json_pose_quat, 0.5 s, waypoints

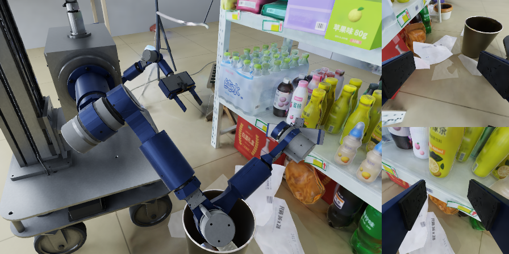R 652 -335 457, 76 38 -53, 56 -80 21, 54. L 406 97 408, 26 -82 -51, -95 -30 0, 86. Camera 6 -865 998, 31 76 -56, 93 -38 0
{"right": {"position": [0.652, -0.335, 0.457], "rotation": [0.053, -0.818, -0.308, -0.483], "gripper": 0.054}, "left": {"position": [0.406, 0.097, 0.408], "rotation": [0.293, 0.701, -0.513, 0.400], "gripper": 0.086}}

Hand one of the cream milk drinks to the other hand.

{"right": {"position": [0.717, -0.429, 0.527], "rotation": [0.011, -0.818, -0.019, -0.574], "gripper": 0.055}, "left": {"rotation": [0.292, 0.701, -0.512, 0.400]}}
